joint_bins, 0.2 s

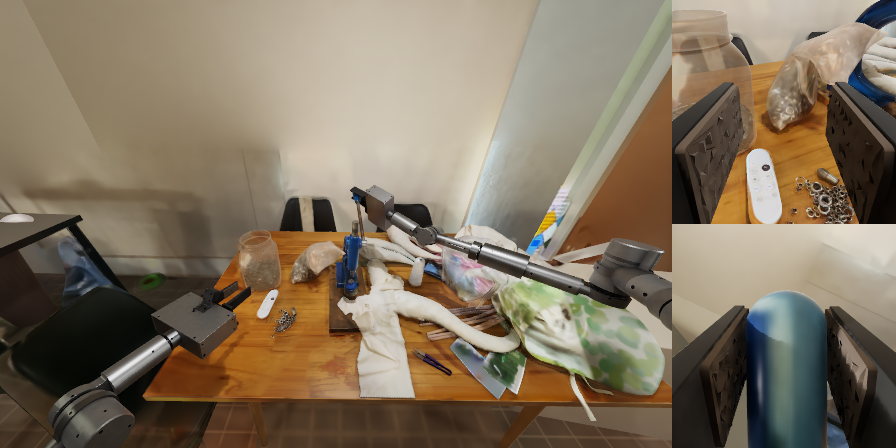R joints 159 -65 -146 -66 95 -13 51, 829 -73 331, 74 65 16, 37 -19 -91, 30. L joints 118 112 -63 -131 5 20 3, 479 252 197, 90 -41 -17, -41 -91 0, 36. Torso joints 170. Base. Camera 75 1 632, 87 0 -50, 0 -100 1

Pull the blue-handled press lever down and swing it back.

127 128 129 128 125 128 130 86 128 128 128 128 128 128 128 112 128 128 128 128
